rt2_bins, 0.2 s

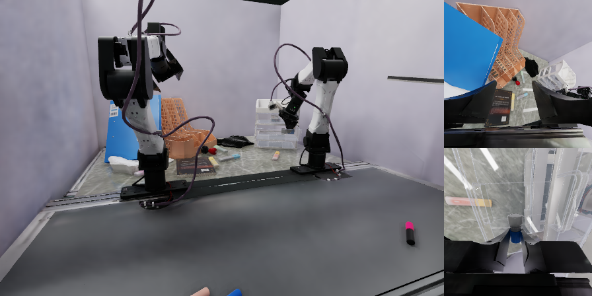R 289 -366 124, 41 25 -88, 82 -52 24, 28. L 282 226 346, 94 -17 -29, 0 -86 52, 87. Camera -677 316 307, 92 -31 -24, -32 -95 0

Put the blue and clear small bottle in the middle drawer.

0 128 129 128 128 128 128 219 128 128 128 128 128 128 0
